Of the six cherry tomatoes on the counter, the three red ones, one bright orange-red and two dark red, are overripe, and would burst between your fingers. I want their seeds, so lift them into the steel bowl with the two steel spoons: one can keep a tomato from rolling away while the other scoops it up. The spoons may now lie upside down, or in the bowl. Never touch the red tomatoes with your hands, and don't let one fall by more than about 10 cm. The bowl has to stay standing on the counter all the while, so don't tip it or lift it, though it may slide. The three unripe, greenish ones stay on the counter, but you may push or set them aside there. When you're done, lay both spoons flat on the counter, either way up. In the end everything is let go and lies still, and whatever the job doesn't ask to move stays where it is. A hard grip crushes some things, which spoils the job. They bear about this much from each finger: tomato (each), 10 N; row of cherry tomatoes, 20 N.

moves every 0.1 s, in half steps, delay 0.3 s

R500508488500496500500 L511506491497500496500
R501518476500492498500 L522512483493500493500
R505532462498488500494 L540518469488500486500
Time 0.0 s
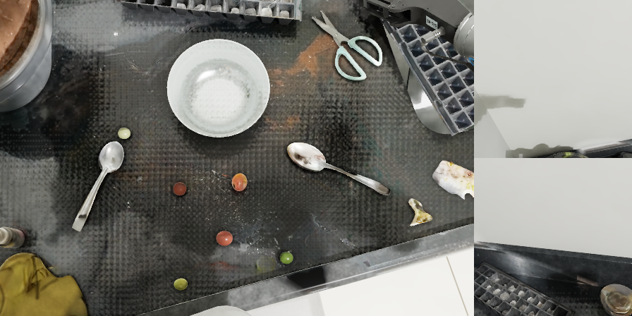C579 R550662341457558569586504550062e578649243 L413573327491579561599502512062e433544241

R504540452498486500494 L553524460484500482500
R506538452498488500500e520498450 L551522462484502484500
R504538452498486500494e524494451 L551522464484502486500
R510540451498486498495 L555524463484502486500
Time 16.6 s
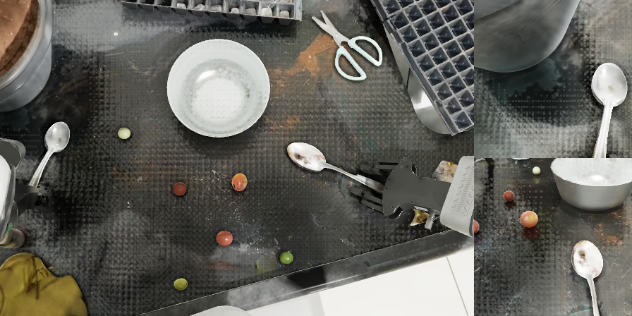C579 R552717287429564529537500593034e589645219 L427717283494593536598512485032e455592262

L500496498
hold
hold
hold
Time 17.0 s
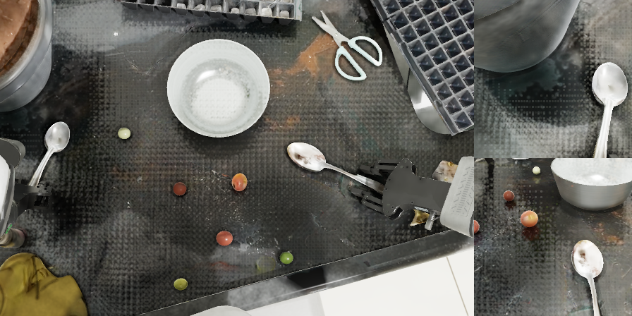C579 R552717287429564529538500593034e589645219 L427717283494593536598512484032e455592262

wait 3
R500500500500500500484 L502502500500500500486
R500502500500500500484 L502502500500500500486
R500502500500500500472 L500502500500500500473
R500500500500500500480 L500502502500500500480
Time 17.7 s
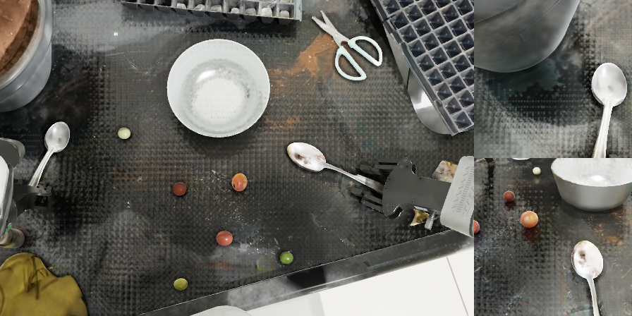C579 R552717287429564529537500593031e589645219 L427717283494593536598512485030e455591262

R500500500500500500490 L500502500500500500491
R500500500500500500490
R500500500500500500490
hold
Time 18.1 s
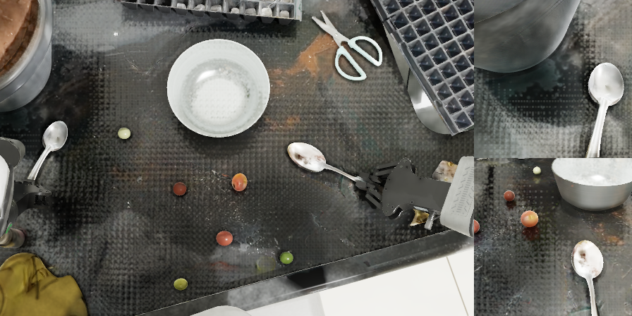C579 R552717287429564528537500593010e589645219 L427717283494593536598512485000e455591262

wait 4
L499494504500500500514
L499488506500498500509
L499488510498496498519
L500492512498494498513
L498496514500494500515
L499502510498498500508
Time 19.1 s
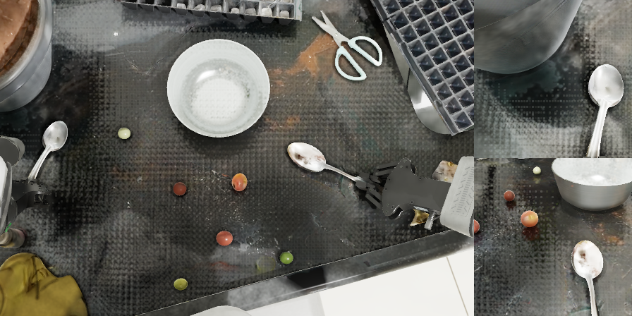C579 R552717287429564528537500593010e589645219 L427716283494594535598511485011e455590262

L499506506498500500505
L497508506
L502506500500498498500
L504504497
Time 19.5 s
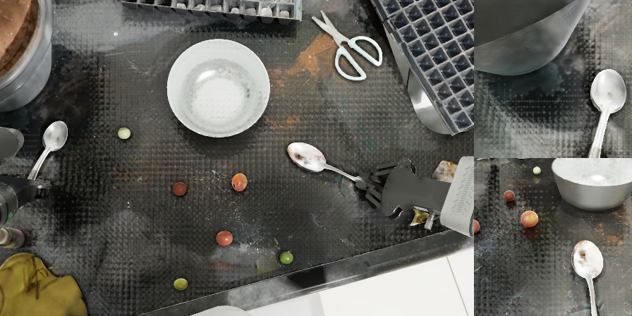C579 R552717287429564528537500593010e589645219 L427716286494594533599511487027e453589262

L511502493501500492500
L517502490502500488500
L515502490503498488495
L515502494503500490495
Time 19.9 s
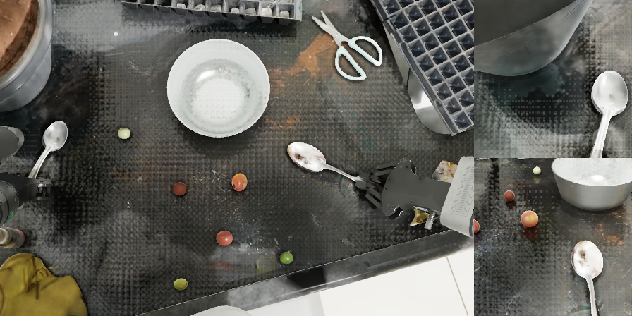C579 R552717287429564528537500593010e589645219 L428717285496594534599509488027e452589263

L513502494503500492500
L510500497503500494500
L509500495504498497494
L510500497504498499494
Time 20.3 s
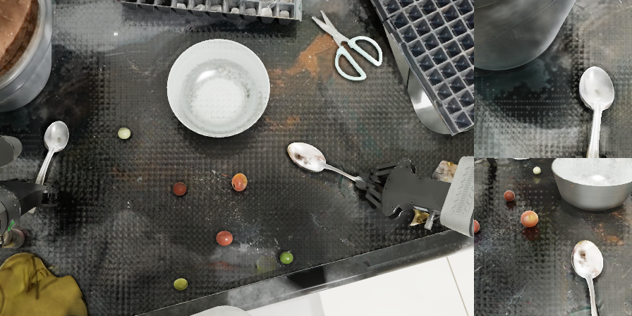C579 R552717287429564528537500593010e589645219 L431718284503593536599502488024e449590263

L511504495502500498500
L506502499502502500494
L502502498502500500495
L500502498500500500484
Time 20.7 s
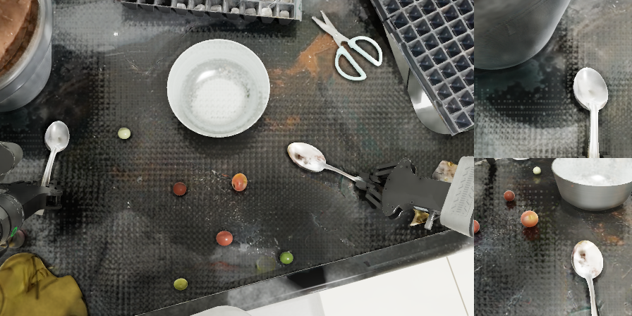C579 R552717287429564528537500593010e589645219 L433718283504592538599500489019e448592263

L500502498500500500486
L498500498500500500488
L498500498498500500488
L498500498498500500488
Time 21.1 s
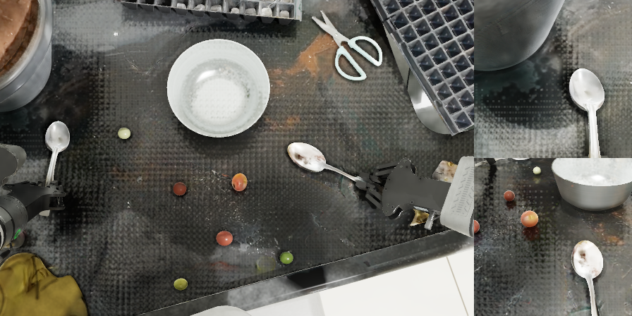C579 R552717287429564528537500593010e589645219 L434718283505592540599500488013e449593263

hold
hold
hold
hold
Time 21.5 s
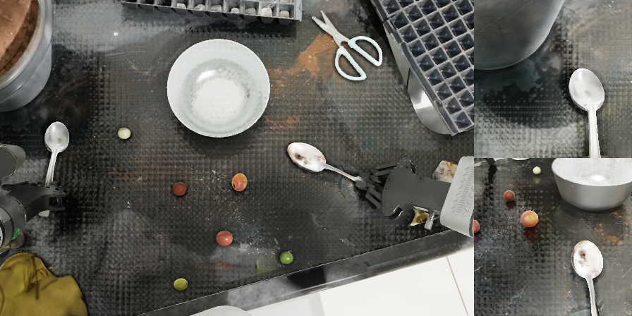C579 R552717287429564528537500593010e589645219 L434718283505592539599500488013e449593263

R500492500 L502494498
R500486502500498498490 L504486499500502500490
R498470504501490494490 L519468496496508503490
R493458505501484492490 L529454496493514505490
R491454511504476486490 L545452494491524507490
R486458514504472484490 L552456490487528508490
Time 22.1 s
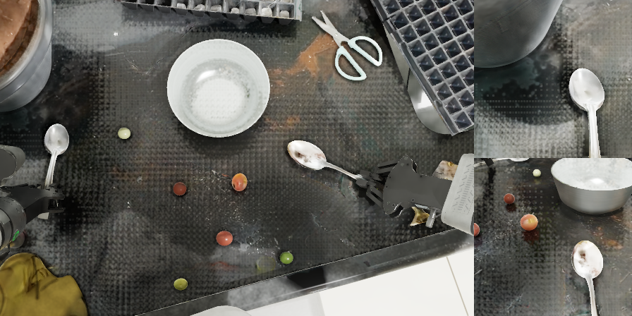C579 R552715287429565527536500593010e590644220 L435717282505593537599500487013e450590262

R484464518504468482490 L560462491485530508490
R484470518502468482490 L557464495487530508490
R483472520504468482490 L557470495487530510490
R482476518504466482490 L557472497487530510490
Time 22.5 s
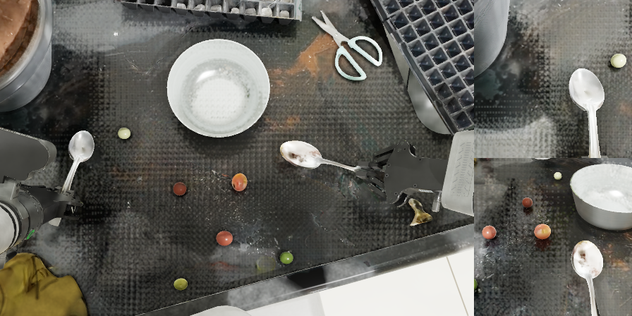C579 R549706289431571517520496598010e594642224 L444709278506596527596503471013e457578261

R482478518504466482490 L557474497487530510490
R481478522504466482490 L555476499489530509490e401482502
R481482520504468482490 L548478500489528509490
R479486520504468482490 L545484496487524510490
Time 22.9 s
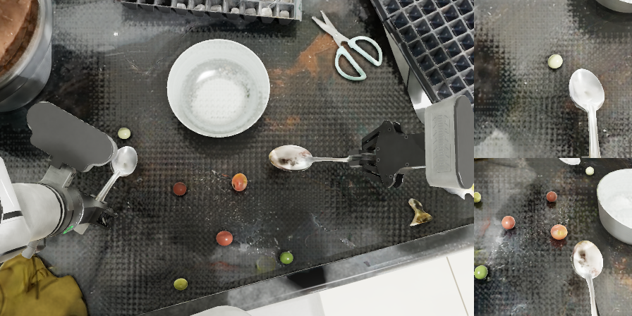C579 R546701292438579503496494600010e598638237 L457704274504599514586504449013e458568258

R482490518504470484490 L546490490485520510490
R484492518504476486490 L546496488485522510490
R488496513501482490490 L534500490489516507490
R491500509501486492490 L529504492491512505490
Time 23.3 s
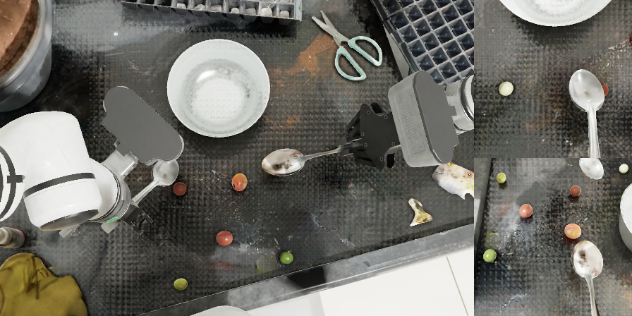C579 R542698296449586492473493596010e597635251 L469700273499600504573503431013e446568259

R493504507501488494490 L525504495493512505490
R493506505501490496490 L527504497496510503490
R495506505501494496490 L519504496496508501490
R496504503501494496490 L517504496496506501490
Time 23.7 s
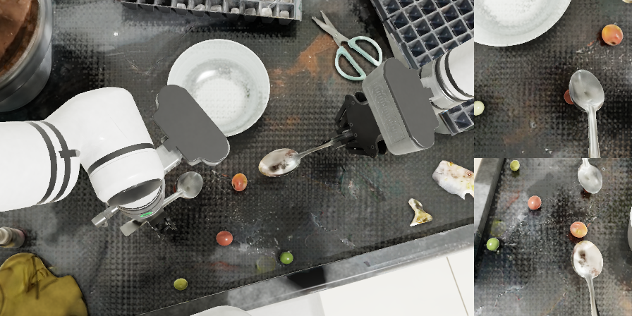C579 R539698298457589486459494591010e593632260 L477699271494600496563500422013e450574261

R494502501 L512504498498504502490
R496502499 L512504498498504502490
R498504500500498498490 L512504500498506502490
R498504500 L512506500
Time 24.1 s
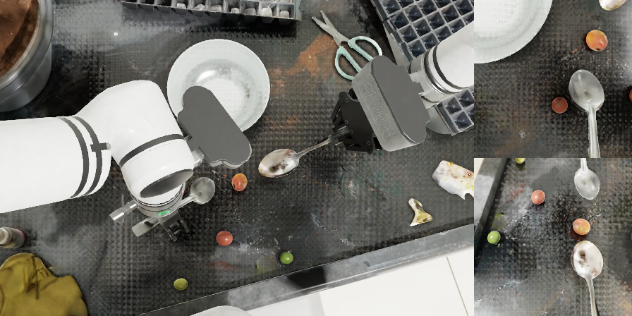C579 R539699299460590485456495590010e592631263 L480700270492600494560499420013e453576261

R496504499 L512506500498504500490
R496502499 L508504501
L504502501
hold
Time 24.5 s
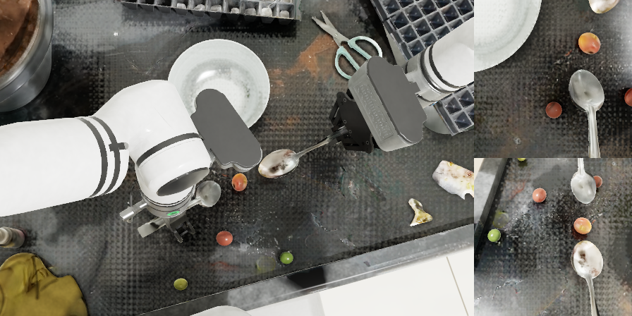C579 R538699299461591485455495589010e591631263 L482701270491599492557499418013e456578261

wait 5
R498510500502498502490 L504506502
R496520498504496502490 L505514505502502500490
R495530493504496502490 L507520507504504501490
R493532493503496504490 L509522507506504503490
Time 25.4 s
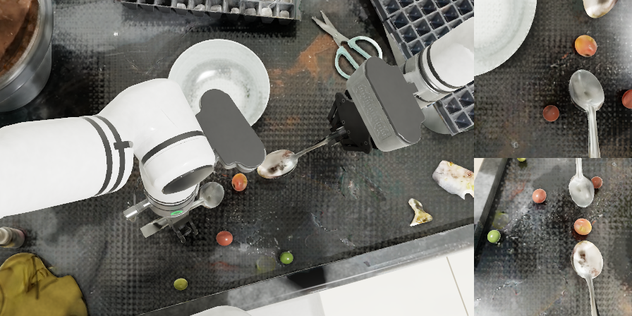C579 R538699299461591485454495589010e591632263 L482701270491599492556498417013e456579261

R491524493 L509518507
R491516493 L509512505
R489508495 L507506505
R487504494 L508504503
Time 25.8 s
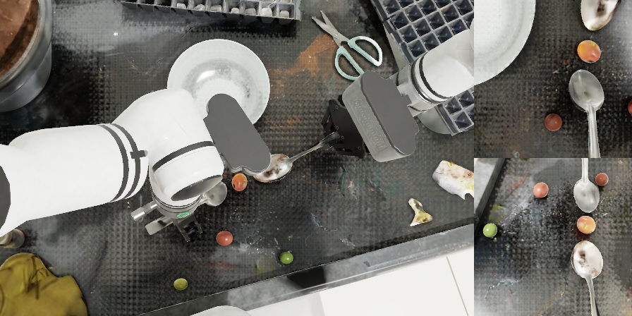C579 R536705298459590486452491587010e590634261 L484705271490599495555501416013e459581261

R485502494 L508502503
R485500494 L508500503
R485500494 L508498503
R485500494 L510498503
